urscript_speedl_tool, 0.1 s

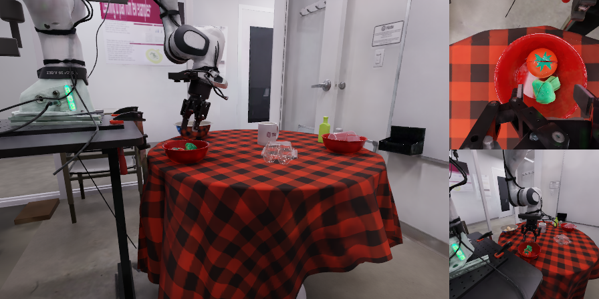R -123 139 848, -27 94 -21, -62 -1 78, 70. Camera 248, 0 24 97, 100 0 0

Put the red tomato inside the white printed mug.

speedl(in_tool([0.007, 0.004, 0.010, 0.00, 0.00, 0.00]), a=5)
rq_move(54)
